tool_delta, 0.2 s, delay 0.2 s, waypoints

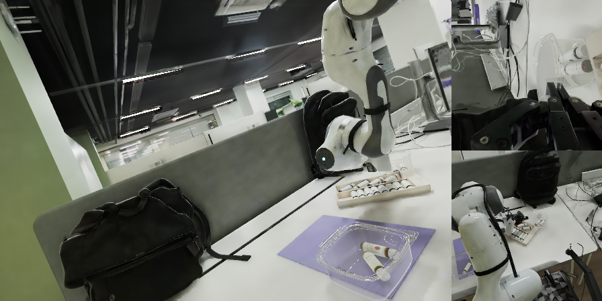R 537 284 868, 80 31 51, -28 95 -14, 5. Camera 411, -2 6 100, 93 37 0

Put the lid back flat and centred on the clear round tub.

R489499531502502497495
